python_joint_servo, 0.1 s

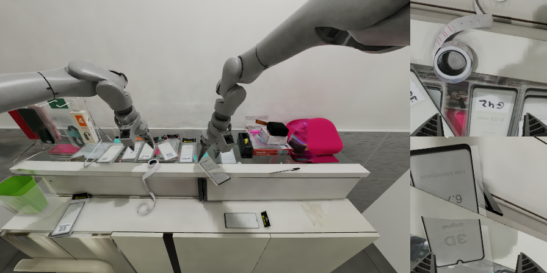R joints 77 1 -151 -76 -14 42 4, 584 14 78, 18 21 -96, -44 89 12, 80. L joints -45 63 94 -92 29 -47 -66, 625 320 105, 34 6 -94, -17 99 0, 79. Base. Camera 60 21 541, 83 0 -55, 1 -100 1
right.servo_j([1.340, 0.010, -2.636, -1.331, -0.253, 0.730, 0.072])
right.gripper.move(0.080)
left.servo_j([-0.778, 1.106, 1.644, -1.602, 0.503, -0.827, -1.153])
left.gripper.move(0.079)
base.move(0.000, 0.000, 0.000)

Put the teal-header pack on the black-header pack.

right.servo_j([1.316, 0.056, -2.628, -1.232, -0.370, 0.860, 0.021])
right.gripper.move(0.082)
left.gripper.move(0.081)
